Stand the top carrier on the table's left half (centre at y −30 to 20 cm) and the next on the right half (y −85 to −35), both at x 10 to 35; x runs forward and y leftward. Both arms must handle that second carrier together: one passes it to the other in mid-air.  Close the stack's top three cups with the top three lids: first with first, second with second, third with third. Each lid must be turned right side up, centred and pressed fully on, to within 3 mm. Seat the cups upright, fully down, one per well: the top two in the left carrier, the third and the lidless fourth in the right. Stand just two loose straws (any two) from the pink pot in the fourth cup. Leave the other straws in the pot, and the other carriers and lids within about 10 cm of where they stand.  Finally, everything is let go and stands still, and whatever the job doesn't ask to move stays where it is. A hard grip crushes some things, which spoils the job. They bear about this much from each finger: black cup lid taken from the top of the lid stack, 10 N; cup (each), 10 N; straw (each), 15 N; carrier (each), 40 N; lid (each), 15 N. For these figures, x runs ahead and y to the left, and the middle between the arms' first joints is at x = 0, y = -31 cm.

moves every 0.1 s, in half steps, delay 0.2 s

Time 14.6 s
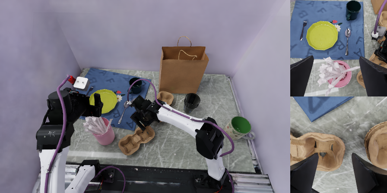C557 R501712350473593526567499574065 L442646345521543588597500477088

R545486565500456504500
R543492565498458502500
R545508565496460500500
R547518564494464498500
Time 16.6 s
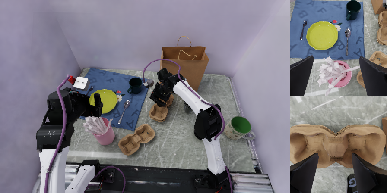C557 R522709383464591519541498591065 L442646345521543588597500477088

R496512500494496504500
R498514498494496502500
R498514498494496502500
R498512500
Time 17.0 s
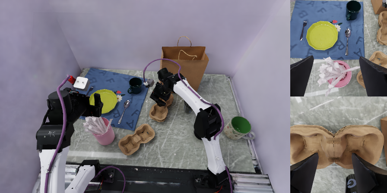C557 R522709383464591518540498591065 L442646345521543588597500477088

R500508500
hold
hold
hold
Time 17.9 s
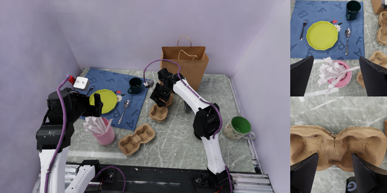C557 R522713383462591515539501592065 L442646345521543588597500477088

R495514510510506505500
R497514508510506503500
R498502504508506503500
R498494504508506503500
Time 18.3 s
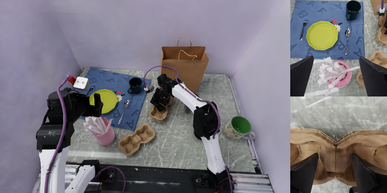C557 R523723382463592513539503592065 L442646345521543588597500477088

R498482506508506503492
R498478506508506503492
R498478504508506503484
R498478504506506504484
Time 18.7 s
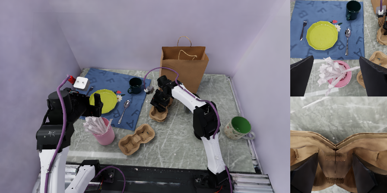C557 R523725382463592513539503592061 L442646345521543588597500477088

R500478504506506502484
R498478504506504502484
R500486504504502500484
R502496502502502500492
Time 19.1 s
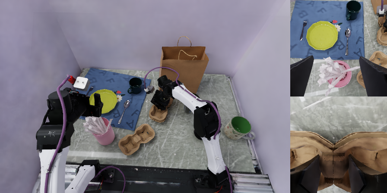C557 R523723382462591515541502591046 L442646345521543588597500477088

R502504500500500498492
R502506500500500498492
R502506500
R500506498
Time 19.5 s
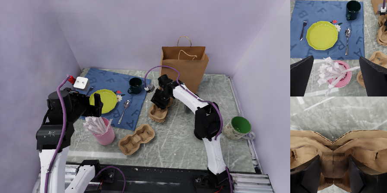C557 R523722382462591517542501591046 L442646345521543588597500477088

R500504498
R505492488494500496490 L521518488486498495500
R510478477490500495490 L542536477471498488500
R508452479492500495490 L562550467459498483500
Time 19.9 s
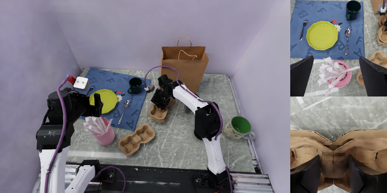C557 R523722382462591517542500591046 L442646345521543588597499477088

R505422488494502496490 L567552461452496480500
R496400506504510502490 L563542461454492482492
R495394514510520505490 L563534461458494481492
R498426504506518504490 L544520468471494484490
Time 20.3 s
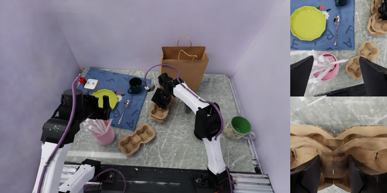C557 R523714382463591517543501590046 L453655341528560575596487474086

R508446473502528502490 L546518470471494484495
R512456447500538502490 L554518468471498484500
R516470419498546500490 L571524464465502483500
R511474413500552502490 L577526462462504481500
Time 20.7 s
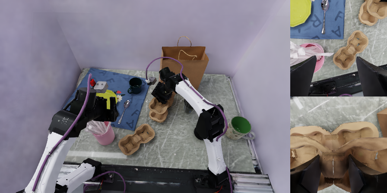C557 R524707382464591523552499585046 L460660338531569565595479477077

R500482448504540504490 L554516472471500484500
R501494456504542504490 L556514470471500484492
R504502454502546502490 L561516465468502480492
R513510433500552500490 L577522456464506479490
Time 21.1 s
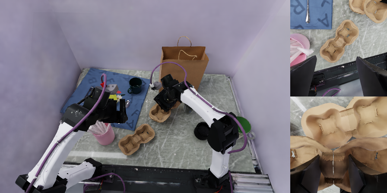C557 R527702368470591528568500573046 L470666335535578552594471481076

R512502421502556502490 L585528455458508477495
R510494425504558504490 L587534455456508479500
R512496429506560504490 L587536457456508477500
R513502431504560502490 L587540459456508477492
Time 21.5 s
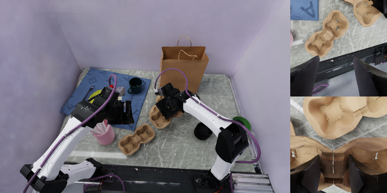C557 R530704355478592532582500557046 L479670331542582539591461484066

R516510428502562500490 L587540461458508477492
R516514426502560498490 L586542465464508479487
R520514424502558498490 L582546469469508482491
R518512446500544496490 L560530475477506486494
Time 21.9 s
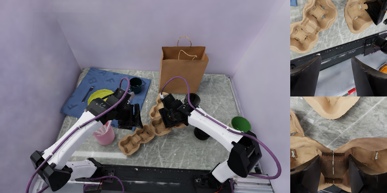C557 R531704342485591538594501534046 L490678327548585521588453490058

R520512450500538494490 L549530480483504487500
R520514454497534492490 L541532481487504491500
R524518448497532490490 L536538477487504493500
R521514458497524490490 L530528480488504495500
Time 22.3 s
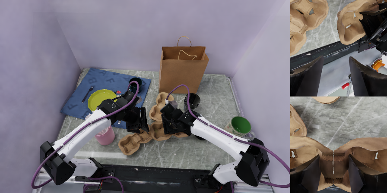C557 R532704333491590542599503515046 L498685325552585512586449494051

R522512468499522490490 L525522484492504495500
R522512474499518490490 L521520484494504494500
R522514472497516490490 L519522482494504496500
R520512472497514488490 L517522481492506497500
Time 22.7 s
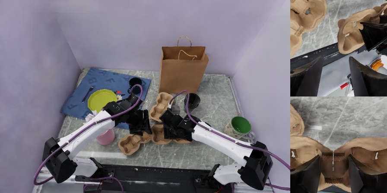C557 R532705327495590542600504505046 L501690325552585509585448496051

R520510476497512488490 L517520483492504497500
R518512476499512488490 L515518483494504496500
R520512478499512488490 L515518481494504498500
R522512478499510488490 L515518481494506498500
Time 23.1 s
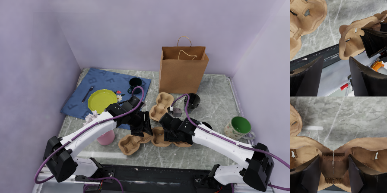C557 R533705324497591542600504499046 L502694324552585508585448496051

R521510484499508488490 L513512483494504498500
R521510490499506488490 L509510485494504498500
R520510494499504488490 L507504485494504498500
R520510494499502486490 L507502483494504498500
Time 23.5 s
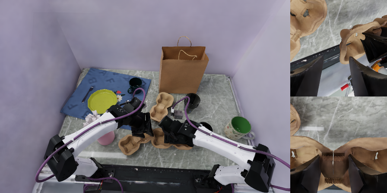C557 R533705322498591542600505495046 L503695324552585507585448496051

R520510494499502486490 L505504484494504498500
R520510494499502486490 L505502484494504498500
R516508497497502488490 L505502484494504498500
R512508497497500492490 L503502488
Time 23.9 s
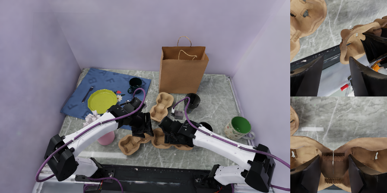C557 R534706321499591542600503494046 L503696324553585507585448496051

R506508500498500494490 L501502492
R502506500 L500502496
R500506502
R498504500
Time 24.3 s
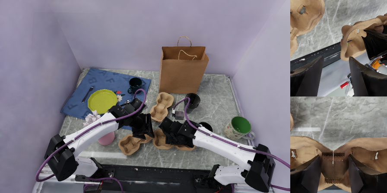C557 R535706321503591542600500494046 L504696322553584505585447496051

hold
hold
hold
hold
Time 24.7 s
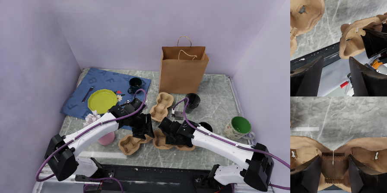C557 R536707321504591541600499494046 L504696322553584504585447496051

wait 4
L520508502502502500500
L538512503504504498500
L545514507506504496500
L543514515508500493500
L536512519509498493500
L530514520510496495500
L519514517508496497500
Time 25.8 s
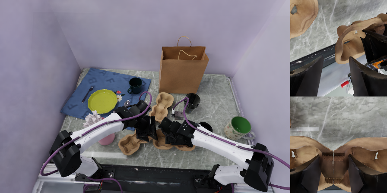C557 R536707321504591541600499494046 L509699320553585501585447494051

L513514515506496500500
L511512513506498500500
L511516511
L509520507
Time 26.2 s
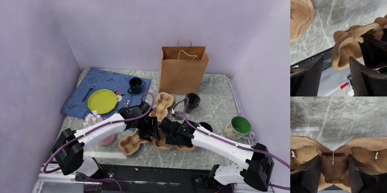C557 R536707321504591541600499494046 L512701321554584501584446494051

L509520507504498502500
L509516509
L507508513506498502500
L505504514506496500500
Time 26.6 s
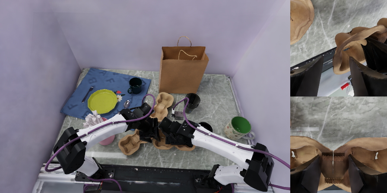C557 R536707321504591541600499494046 L512705320553585500585447494051

L505500514508496499492
L505500514508496499492
L503500512508498499484
L503500510506498500484
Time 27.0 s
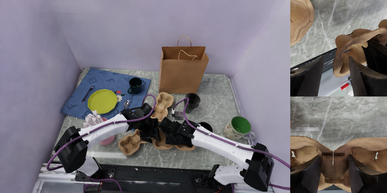C557 R536707321504591541600499494046 L513705320553585500585447494046

L501500508504498500484
L500498504502500500484
L500498502500500500484
L500500500500500500486
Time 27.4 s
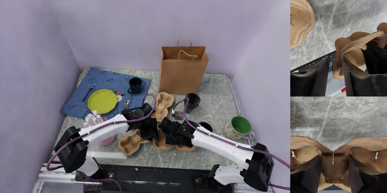C557 R536707321504591541600499494046 L513705321553585503585447493023

L500498500500500500489
L498500500500500500491
L496500500498500500492
L498500500500500500493
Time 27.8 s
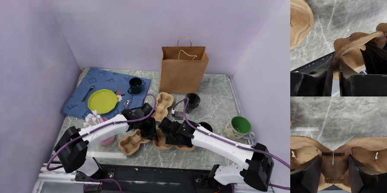C557 R535707321504591541600499494046 L513705321553585503585447493009

L498498500500500500495
L500498498500500500495
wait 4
R500500500500502500517
R500500500500502500517
R500500500500502500515
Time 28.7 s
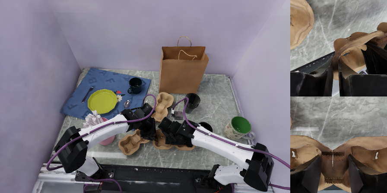C557 R535707321504591541600499494047 L513705321553585503585448493009

hold
hold
hold
hold
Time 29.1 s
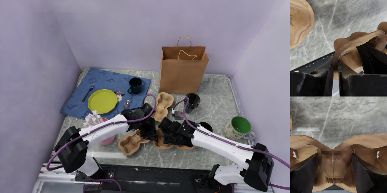C557 R535706321503591542600500493061 L513705321553585503585448493009

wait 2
R502474500500492498500
R502444500498488496500
R516438523500488500500 L508522499502498502492
R535448539500490500500 L516542499504496506492
R562478551498492496500 L521564492505498508492
R571484559498494498500 L529576488505500510492
